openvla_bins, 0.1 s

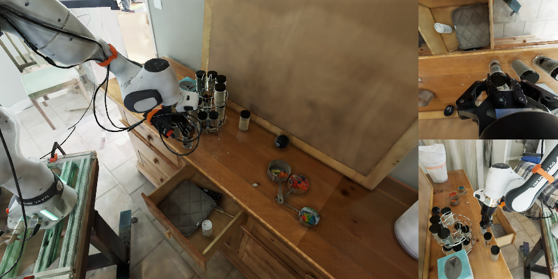R -93 -26 915, 17 54 83, -67 -55 49, 44. Camera 736, 0 -68 -74

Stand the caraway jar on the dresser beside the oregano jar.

128 129 127 127 126 132 13
